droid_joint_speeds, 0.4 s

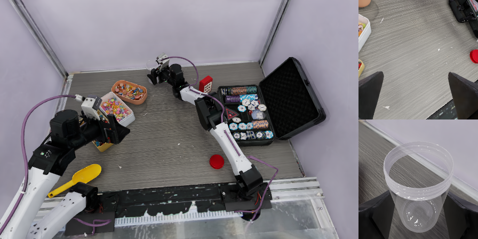R joints 24 165 132 31 -20 -1, 655 56 67, 72 70 -2, 70 -72 -1, 64. L joints -21 39 46 -33 15 -14, 209 168 241, 71 -56 -43, -45 -83 33, 91. Camera -194 -40 894, 54 -2 -84, -7 -100 -2

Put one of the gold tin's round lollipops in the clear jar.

[-0.02, -0.28, -0.28, 0.06, -0.06, 0.07, 0.75, 0.35, 0.32, 0.15, -0.22, 0.25, 0.41, 0.45]
